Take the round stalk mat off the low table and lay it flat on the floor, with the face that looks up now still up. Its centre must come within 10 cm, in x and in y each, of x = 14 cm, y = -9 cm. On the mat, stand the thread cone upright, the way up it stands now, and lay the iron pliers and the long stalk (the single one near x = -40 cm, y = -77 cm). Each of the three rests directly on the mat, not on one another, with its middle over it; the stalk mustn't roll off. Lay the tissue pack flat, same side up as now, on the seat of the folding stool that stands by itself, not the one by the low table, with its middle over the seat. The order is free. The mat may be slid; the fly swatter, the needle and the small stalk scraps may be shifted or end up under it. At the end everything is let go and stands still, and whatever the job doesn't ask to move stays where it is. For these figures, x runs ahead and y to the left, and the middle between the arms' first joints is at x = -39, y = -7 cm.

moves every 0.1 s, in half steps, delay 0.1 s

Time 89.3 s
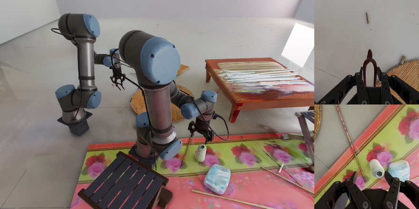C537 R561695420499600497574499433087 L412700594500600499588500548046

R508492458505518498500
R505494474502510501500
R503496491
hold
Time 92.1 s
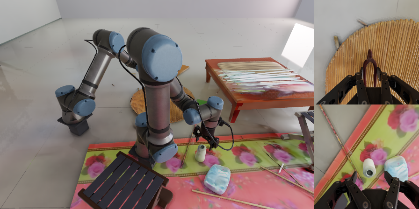C537 R566699415500600500568500427082 L485717595500600500600500507046

R498524499 L500514500
R496524499 L500508500
R498526499
R498534499
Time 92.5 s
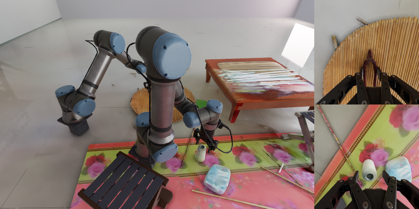C537 R566704415500600500568500427077 L485719595500600500600500507046

R498522499
R496510499500500500460 L500500500500500500524
R498502499500500500460 L500500500500500500524
R498500499500500500460 L500500500500500500524
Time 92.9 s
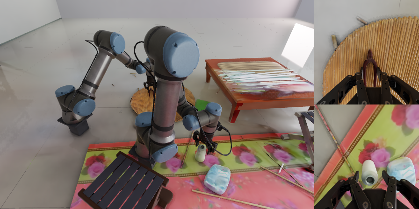C537 R566707415500600500568500427068 L485719595500600500600500507049

R500500500500500500460 L500500500500500500518
R498500499500500500460
R498500499500500500460
R498500499500500500460
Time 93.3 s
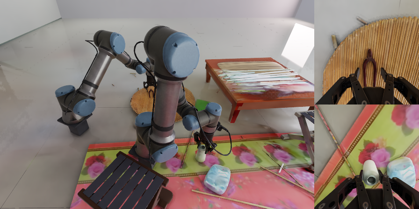C537 R566707415500600500568500427049 L485719595500600500600500507070

hold
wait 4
R500488500 L500488500500500500517
R500476500 L500476500500500500517
R502468501 L500466500500500500517
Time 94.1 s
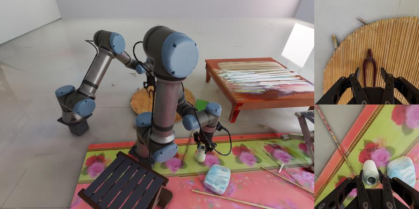C537 R566706415500600500568500427049 L485718595500600500600500507076

R502468501 L500464500
R502468501 L500464500
R502478501 L500474500
R502478501 L502476501
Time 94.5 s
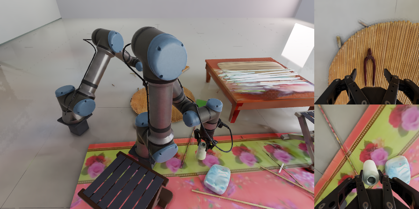C537 R566700415500600500568500427049 L485712595500600500600500507087

R502474501 L502472501
R502466501 L502464501
R502466501 L500464500
R502468501 L500464500
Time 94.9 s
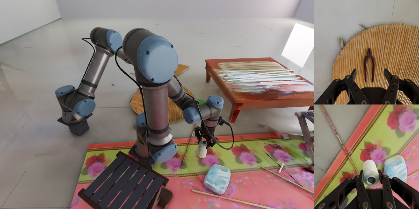C537 R566696415500600500568500427049 L485708595500600500600500507087

R502478501 L502476501
R502492501 L501486503
hold
hold
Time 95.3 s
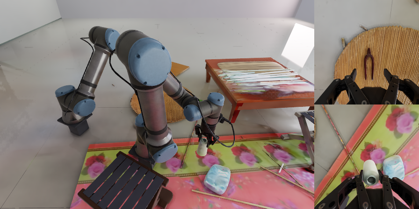C537 R566692415500600500568500427049 L485704595500600500600500507087

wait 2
R509496511500498500490
R530490547500490500490
R556482600500478500490
R576478660500466500490
R580476714500456500490
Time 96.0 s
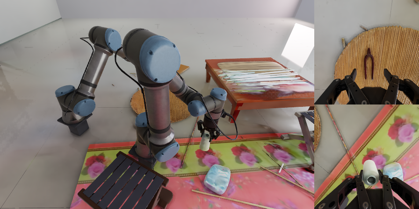C537 R575689431500600500576500435049 L485704595500600500600500507087

R567480765499448502490
R540486806499442502490
R514496704500462500490
R487502716500462500490
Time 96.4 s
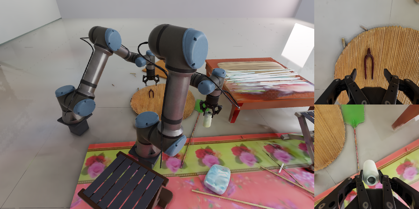C537 R584686480500600500593500463049 L485704595500600500600500507087

R453508751498456499490
R456506724498462499490
R429516704498464499490
R402522716500462500490
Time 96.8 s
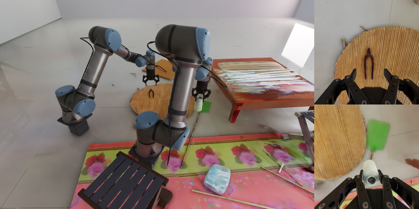C537 R577687514500600500598500482049 L485704595500600500600500507087

R409518691500466500490
R403522653499470502490
R396524642499472502490
R373528664500466500490
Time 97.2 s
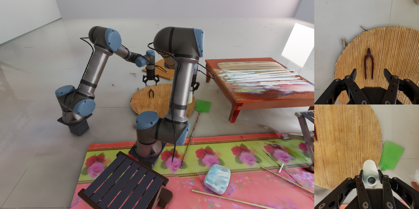C537 R560691547500600500600500503049 L485704595500600500600500507087

R417520592498480499490
R462510538498492499490
R491504507
hold
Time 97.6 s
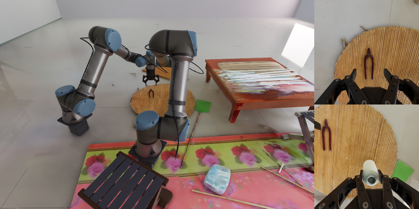C537 R546694564500600500599500515049 L485704595500600500600500507087

hold
hold
R500510500
R500520500
R500528500
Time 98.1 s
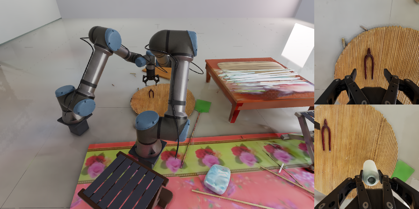C537 R546695564500600500599500515049 L485704595500600500600500507087

R501528498
R501520498
R501510498
R501504498500500500538
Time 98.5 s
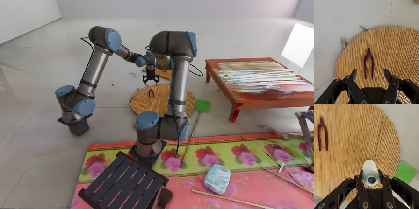C537 R546699564500600500599500515049 L485704595500600500600500507087

R501504498500500500538
R500502500500500500538
R500500500500500500530
R500488500500500500518
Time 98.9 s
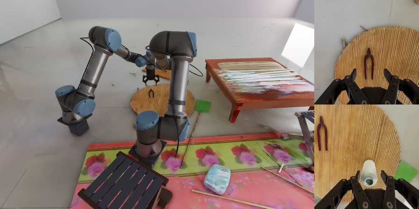C537 R546699564500600500599500515074 L485704595500600500600500507087

R500476500500500500507
R500464500
R500464500
R500466500
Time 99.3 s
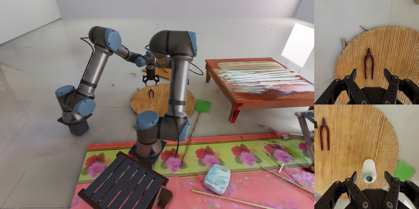C537 R546695564500600499599500515087 L485704595500600500600500507087

R501466503
R501464503
R501462503
R500476500
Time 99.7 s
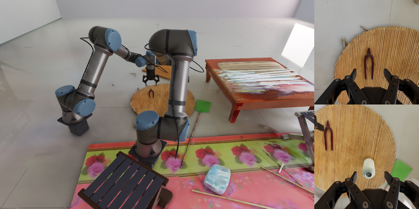C537 R546689564500600499599500515087 L485704595500600500600500507087

R500488500
hold
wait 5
R525496471500502500500
R580490390497508503500
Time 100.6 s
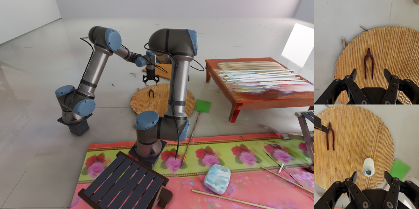C537 R547687563500600500599500515087 L485704595500600500600500507087

R639484282491518507500
R604488327494514506500
R597490288493518508500
R581494253492520510500
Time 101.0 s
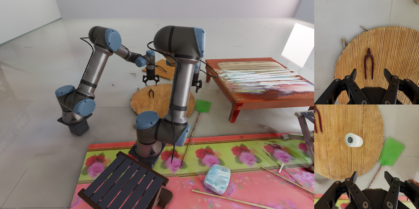C537 R566685534496600496600504507087 L485704595500600500600500507087

R569494283493518508500
R532498329495512507500
R514502380498508506500
R511502400499508504500
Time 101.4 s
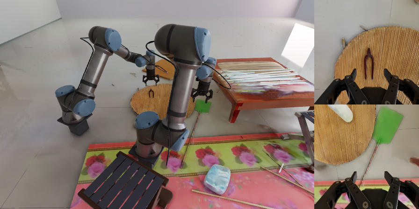C537 R576685497491599493600509496087 L485704595500600500600500507087

R502500477
hold
hold
hold
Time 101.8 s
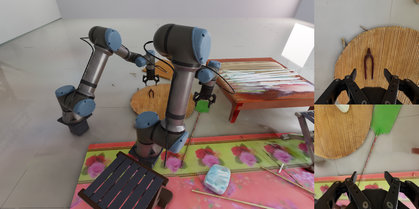C537 R577685489490599493599510494087 L485704595500600500600500507087

R508504488500502500500
R530516451500508500500
R559532396501516498500
R578550336499526496500
R582560289498532493500
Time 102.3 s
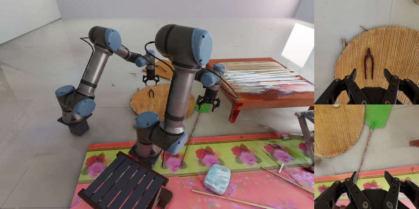C537 R586689473490599494599509485087 L485704595500600500600500507087

R566564254496536494500
R541564235496536494500
R509562230496538494500
R478558239496538494500
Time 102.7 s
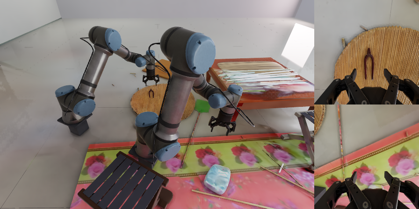C537 R595701426493600494593504463087 L485704595500600500600500507087

R455550264495536496500
R443540305494530498500
R444530356494522500500
R459520412496514501500
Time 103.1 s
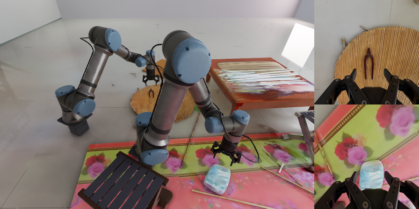C537 R587707391494600492584501446087 L485704595500600500600500507087

R479510463
R493504491
hold
hold
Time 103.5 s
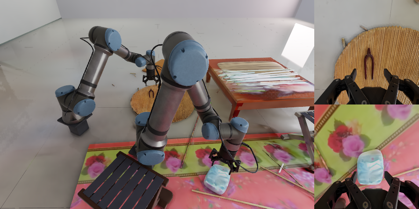C537 R584709383494599491582500442087 L485704595500600500600500507087

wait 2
R504512501500500500462
R508522503500500500463
R508526503500500500464
R506526502500500500479
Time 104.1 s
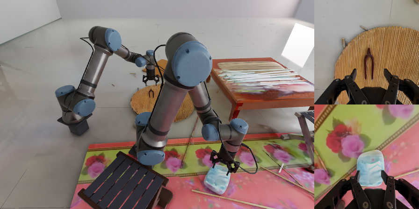C537 R584712384494599491582500442055 L485704595500600500600500507087

R504528499500500500494
R503526499
R503516499
R500510500
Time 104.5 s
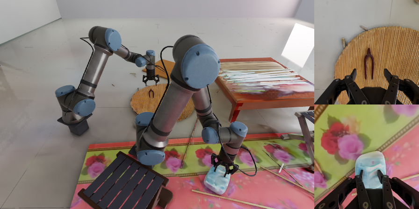C537 R585717384494599491582500442049 L485704595500600500600500507087

R501506511500498500500
R502502524
R502500530500496500500
R500500530500496500500
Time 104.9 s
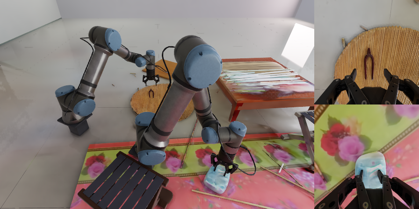C537 R585717387494599491583500444049 L485704595500600500600500507087

R500500530502494501500
R502498532
R503498535501496498500
R503498535501496498500
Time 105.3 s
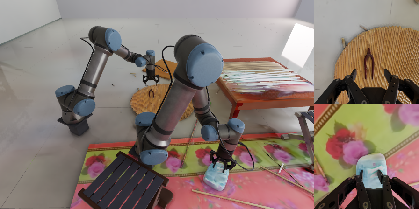C537 R585717392494599491584501446049 L485704595500600500600500507087

R503500535
R503500533500496500500
R501498528
R502498526500496500500
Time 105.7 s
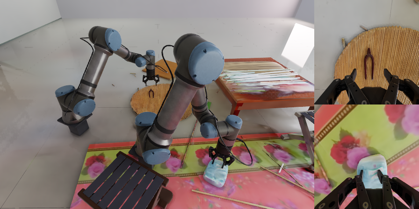C537 R586717398495599491586500448049 L485704595500600500600500507087

R501498528500496500500
R502500532500494500500
R501500534
R502500532500496500500
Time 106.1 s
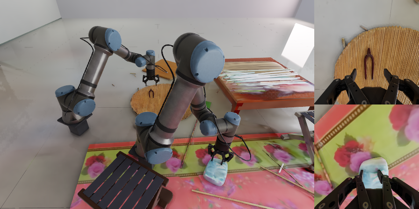C537 R586717403495599491587500451049 L485704595500600500600500507087

R502500532502496501500
R502500532502494501500
R502500530
R502498532500496500500
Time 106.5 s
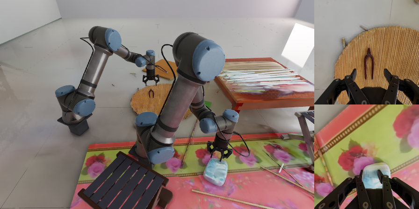C537 R586717409495599491589500454049 L485704595500600500600500507087

R503498533
R503500535500496500500
R503500533500496500500
R502500532500494500500
